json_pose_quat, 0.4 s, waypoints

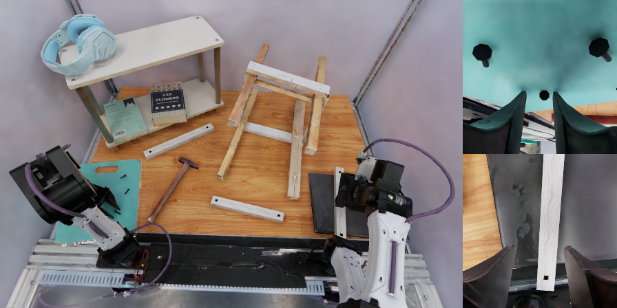R 164 -354 126, 56 -9 -82, -16 -99 0, 56. L 142 405 18, -9 -21 -97, 93 -37 -1, 24. Camera -173 15 846, 57 -1 -82, 3 -100 3
{"right": {"position": [0.164, -0.354, 0.126], "rotation": [0.024, 0.951, -0.078, 0.299], "gripper": 0.056}, "left": {"position": [0.142, 0.405, 0.018], "rotation": [0.061, 0.821, 0.559, -0.097], "gripper": 0.024}}

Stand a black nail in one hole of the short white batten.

{"right": {"gripper": 0.055}, "left": {"position": [0.146, 0.406, 0.014], "rotation": [0.062, 0.824, 0.556, -0.089]}}
